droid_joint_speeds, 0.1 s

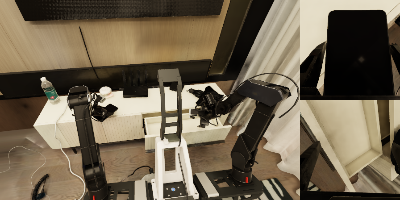R joints 25 73 -26 -17 -19 -60, 298 -252 372, 55 7 -83, 81 -27 51, 100. L joints 13 99 -52 -25 -44 37, 437 339 363, 61 -51 -61, -65 -76 -1, 86. Camera -294 131 1066, 75 -8 -65, -11 -99 0

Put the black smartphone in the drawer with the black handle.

[-1.44, 0.34, -0.60, 0.00, 1.82, -0.12, 0.00, -0.65, -0.07, 0.07, 0.08, 0.30, 0.19, 0.54]
